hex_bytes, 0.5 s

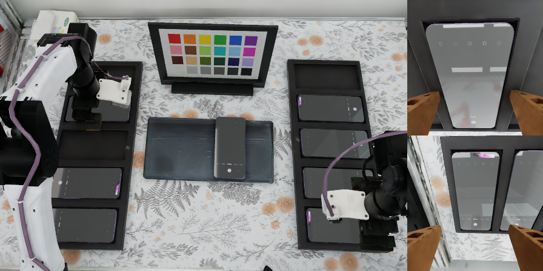R 310 770 167, 0 100 -3, 4 3 100, 87. L -288 831 469, 0 100 1, -2 1 -100, 91. Camera 863, -2 91 42, 100 2 0

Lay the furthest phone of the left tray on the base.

80080080080080080017F8007FF7C081580081C5B9
